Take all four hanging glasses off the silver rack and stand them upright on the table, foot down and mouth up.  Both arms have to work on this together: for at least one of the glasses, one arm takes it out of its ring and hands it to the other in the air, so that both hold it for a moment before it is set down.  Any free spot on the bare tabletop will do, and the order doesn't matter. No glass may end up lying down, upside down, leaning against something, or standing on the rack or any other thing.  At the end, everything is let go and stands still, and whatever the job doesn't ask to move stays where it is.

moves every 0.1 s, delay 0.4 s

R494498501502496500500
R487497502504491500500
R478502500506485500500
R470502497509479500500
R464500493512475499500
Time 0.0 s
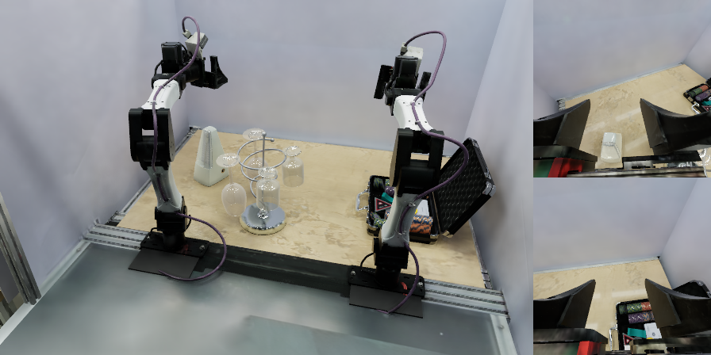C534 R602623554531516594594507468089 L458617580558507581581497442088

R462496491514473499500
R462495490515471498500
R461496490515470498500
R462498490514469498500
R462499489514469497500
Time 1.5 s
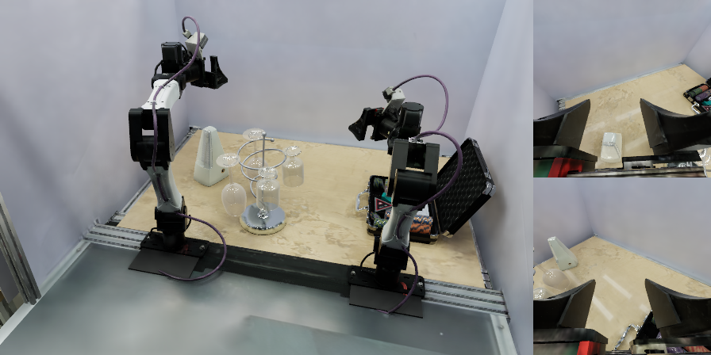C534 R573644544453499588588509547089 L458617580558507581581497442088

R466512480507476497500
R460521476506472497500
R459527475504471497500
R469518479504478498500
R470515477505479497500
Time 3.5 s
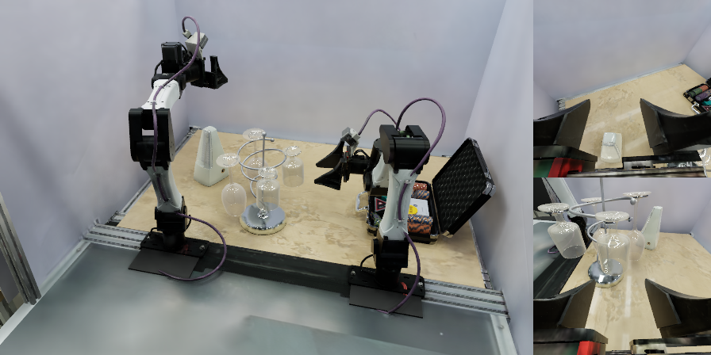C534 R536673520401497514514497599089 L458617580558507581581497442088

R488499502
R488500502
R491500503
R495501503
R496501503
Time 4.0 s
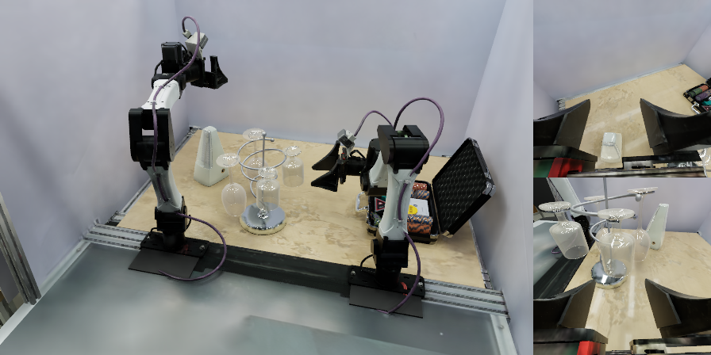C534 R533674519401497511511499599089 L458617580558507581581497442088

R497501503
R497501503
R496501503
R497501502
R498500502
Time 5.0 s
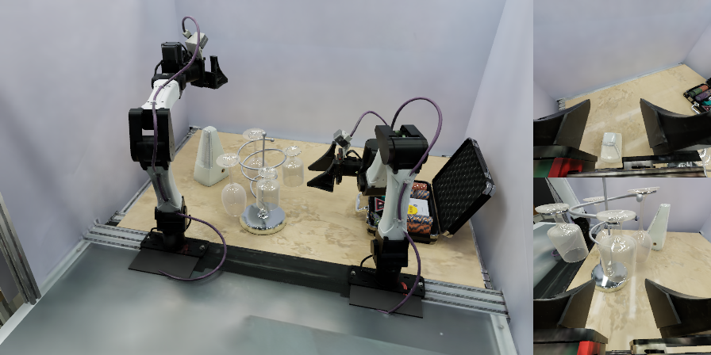C534 R530675519401497512512501599089 L458617580558507581581497442088

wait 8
R497497503500503500500
R494495506499507501500
R486490506500510501500
R480487505502513502500
R485492504501511501500
R486499503499508501500
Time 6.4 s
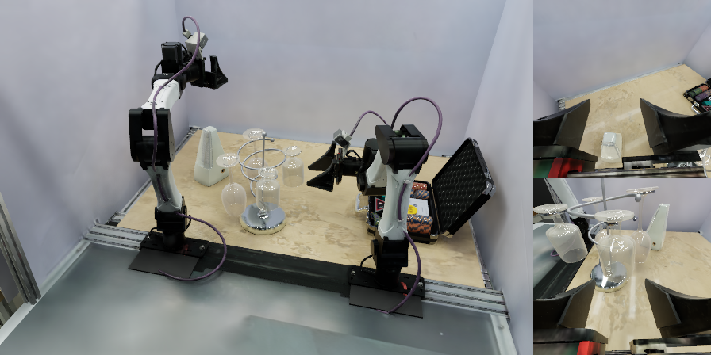C534 R530674519401497513513501599089 L458617580558507581581497442088

R489507502496505500500
R487509500495503499500
R487508499496501499500
R490506500
R494503502
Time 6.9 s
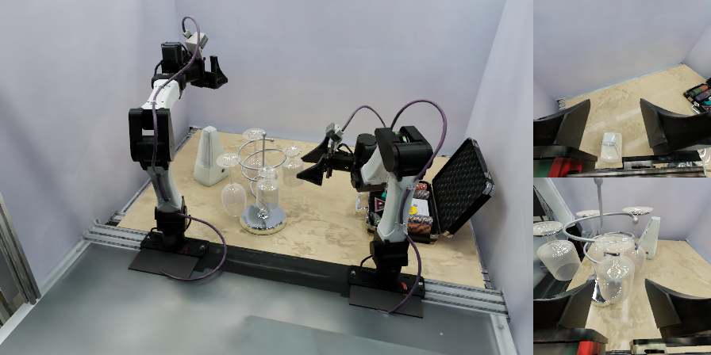C534 R523668520402494520520495598089 L458617580558507581581497442088

R495501502500501500500
R494499502501500500500
R492498502
R491498502502499500500
R494500502
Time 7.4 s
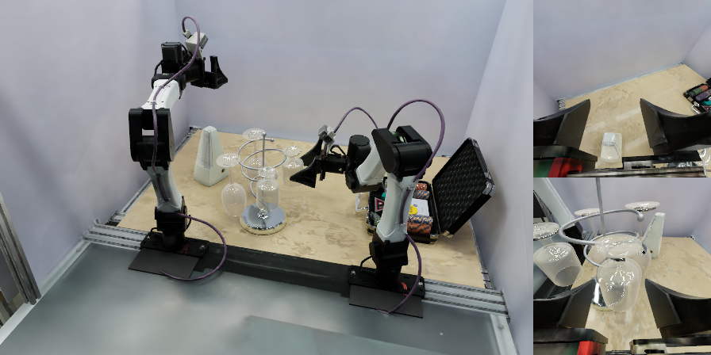C534 R518670520402495520520499598089 L458617580558507581581497442088

R497502502
R499504503
R500504503
R500504502
R500504502
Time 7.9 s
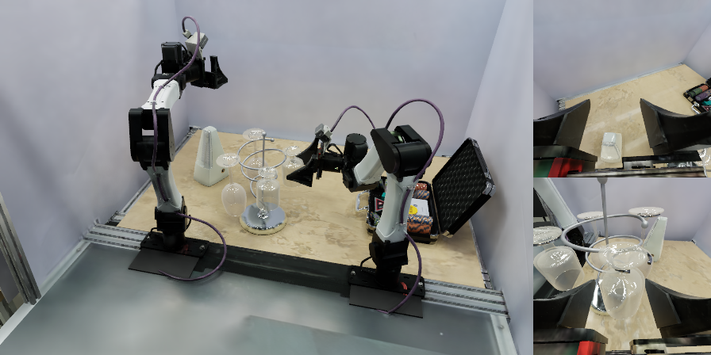C534 R516668519402495518518497598089 L458617580558507581581497442088

R500503502
R500502501
hold
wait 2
R499500500500500500465
R499500500500500500465
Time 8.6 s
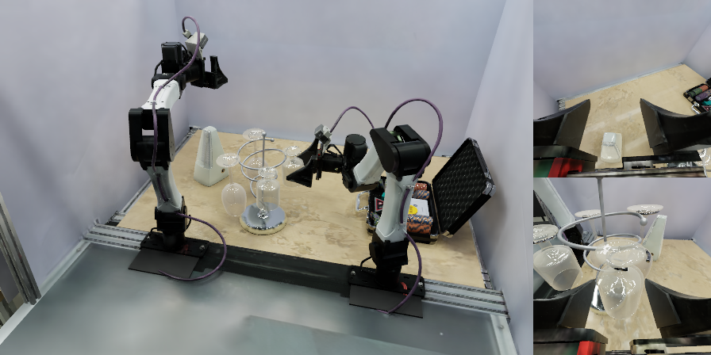C534 R516669520402495519519498598089 L458617580558507581581497442088

R500500500500500500475
R500500500500500500488
R500500500500500500488
R500500500500500500488
R500502499499499500490
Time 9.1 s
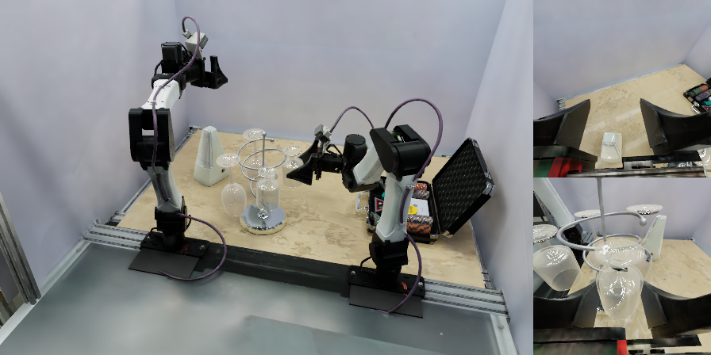C534 R516669520402495519520497598067 L458617580558507581581497442088

R500503498498499499490
R500500498497498499490
R501496497497498499490
R505493500497498499490
R509489503
R514486505501499500490
R518483506504499501490
R522483505505500501490
R523483503505499501490
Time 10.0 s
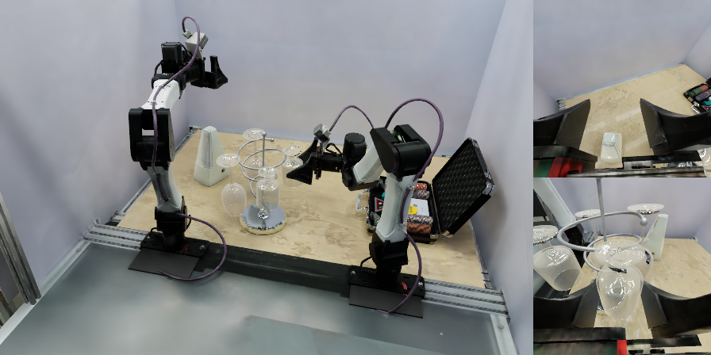C534 R515669520402496518518499598067 L458617580558507581581497442088

R523483500504498501490
R524482499504497501490
R528481501503498501490
R530480502503498501490
R527479511498501503490
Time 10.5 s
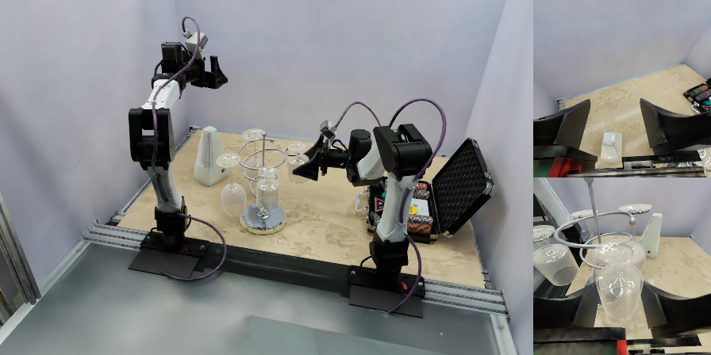C534 R521668523402497519519499598067 L458617580558507581581497442088

R522479520493504504490
R514476529488505506490
R511473534485506507490
R508475530486505506490
R505474532483506507490
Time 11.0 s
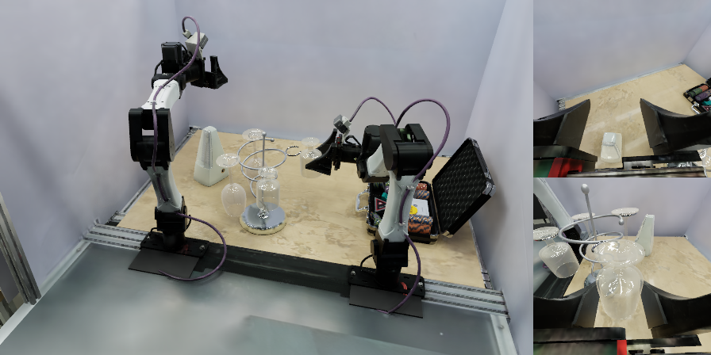C534 R530665525402496520520501598067 L458617580558507581581497442088

R501474534481506508490
R500476532482506508490
R498475535480507509490
R495474534478507510490
R494475529481506509490
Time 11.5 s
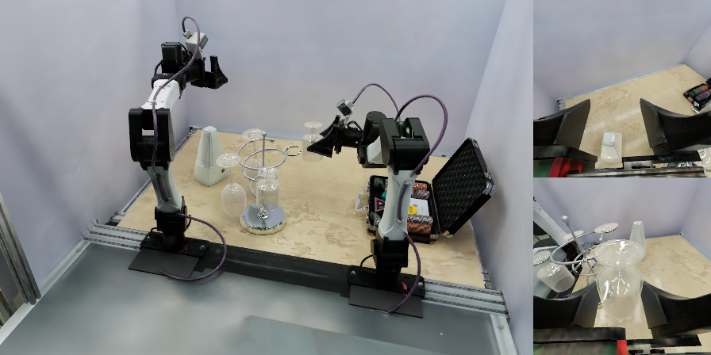C534 R532656537403493524523515596067 L458617580558507581581497442088

R492473530480506510490
R491473531478507511490
R492476527481506509490
R489474528479506510490
R487472528478506512490
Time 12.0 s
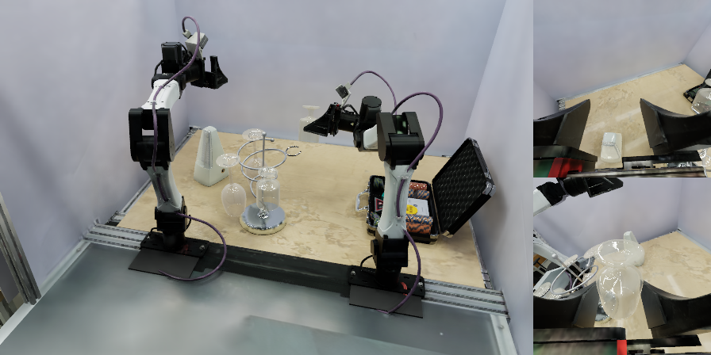C534 R530647550405491531526536590067 L458617580558507581581497442088

R490476522482505510490
R487476522481506511490 L499498502501499500500
R484475522479506512490 L497495503503498500500
R479469525477507514490 L499493499505497500500
R475467525476507515490 L501492495508496499500
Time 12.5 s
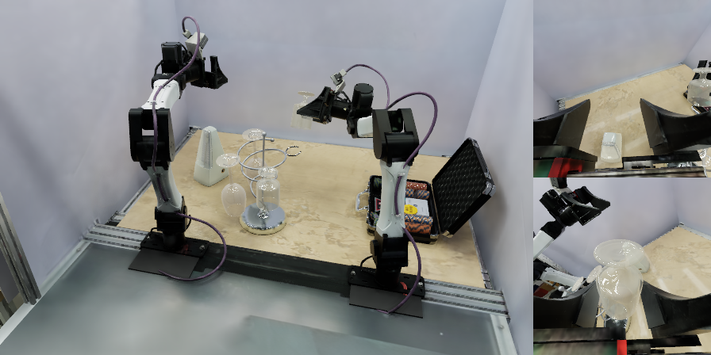C534 R526640559408491537526555579067 L458617580558507581581497442088

R474470520475508516490 L504492482513494498500
R474472518475508516490 L508488469518494496500
R478476514477508515490 L510483458522494494500
R481477512480508514490 L509479456524494493500
R484478509483508514490 L508481459523494492500
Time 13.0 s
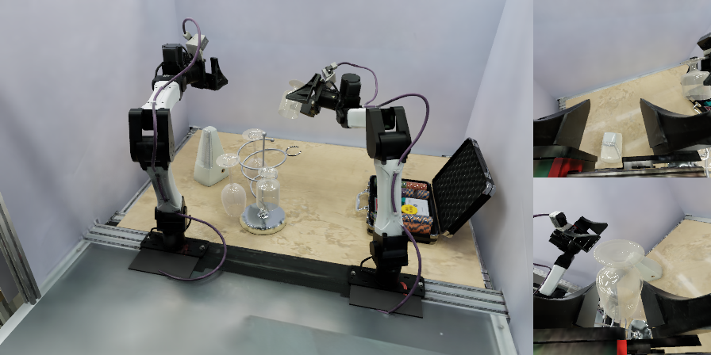C534 R516633568411491545522578559067 L458619580557507582582497443088

R486477506485507513490 L509486462520495490500
R485476503487507514490 L510491464518496489500
R485474501488506514490 L511494464517497488500
R490475501493505511490 L504490476514496490500
R489474498492505512490 L507486481512496489500
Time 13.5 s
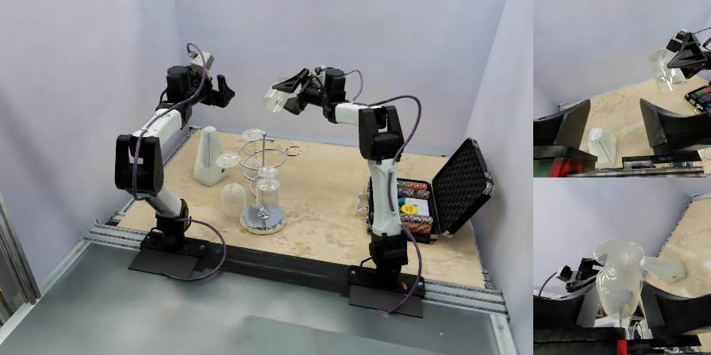C534 R506630572416494553515593535067 L464622565555492583583504445088

R489472498492506513490 L510485486510496489500
R488471497492506514490 L514490486509497489500
R492471495495505512490 L508493491506497492500
R492470494496504513490 L503491498505496494500
R494469494496504513490 L502489502504496496500
